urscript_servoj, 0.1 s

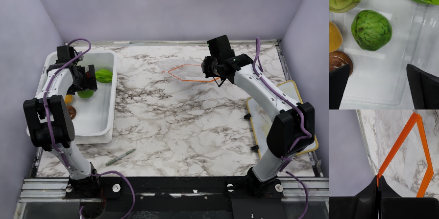R joints 24 95 84 -40 17 112, 426 -131 223, 66 -1 -75, -75 7 -66, 1. L joints 10 101 75 -35 1 -1, 397 379 111, 48 8 -87, 19 -98 1, 87. Camera -195 16 970, 50 2 -87, 0 -100 -2
servoj([0.4232, 1.6569, 1.4696, -0.6976, 0.2919, 1.9543]) # right
rq_move(251) # right
servoj([0.1774, 1.7581, 1.3150, -0.6154, 0.0169, -0.0160]) # left
rq_move(11) # left

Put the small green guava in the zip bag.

servoj([0.4293, 1.6833, 1.4884, -0.7156, 0.3359, 1.9630]) # right
rq_move(255) # right
servoj([0.1866, 1.7643, 1.3104, -0.5733, 0.0034, -0.0179]) # left
rq_move(10) # left
